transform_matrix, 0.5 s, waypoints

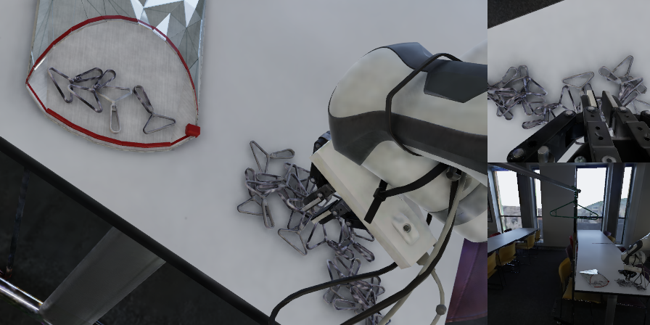R 549 -299 76, 2 1 -100, 84 54 2, 13. Camera 302 210 696, 38 -52 -76, -22 -85 47
matrix: -0.538 0.843 0.025 0.549 0.843 0.538 0.005 -0.299 -0.009 0.024 -1.000 0.076; gripper: 0.013

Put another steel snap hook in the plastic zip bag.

matrix: -0.546 0.838 0.000 0.573 0.838 0.546 0.001 -0.303 0.001 0.001 -1.000 0.087; gripper: 0.000
